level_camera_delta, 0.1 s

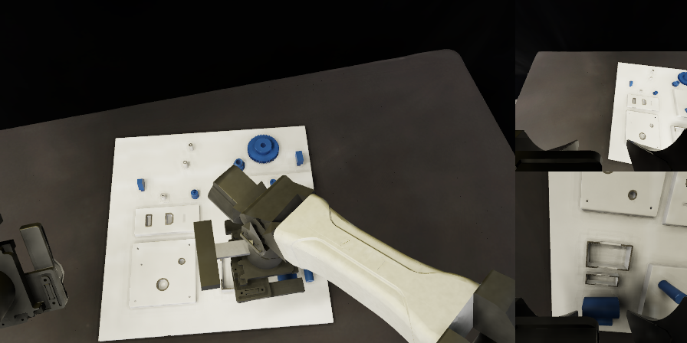R 40 703 186, -12 99 -1, -18 -1 98, 74. L -291 545 121, -18 70 69, 97 1 24, 74. Camera 754, 0 89 45, 100 1 0

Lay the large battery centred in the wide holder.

R503508499500500498500 L500500500
